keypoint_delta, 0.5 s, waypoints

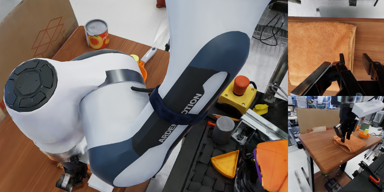R -111 665 325, 6 98 18, -36 19 -91, 38. Camera 735, 0 80 60, 100 0 0

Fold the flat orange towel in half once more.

R478551484523474539518499539
